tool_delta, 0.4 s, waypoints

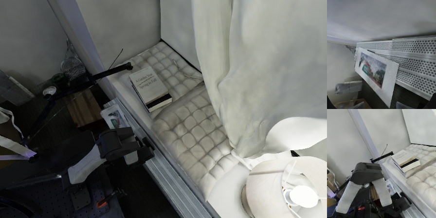R -216 1019 339, -24 52 82, 47 80 -37, 56. Camera 891, 0 87 50, 100 0 0

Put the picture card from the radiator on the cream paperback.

R448513547514500513499
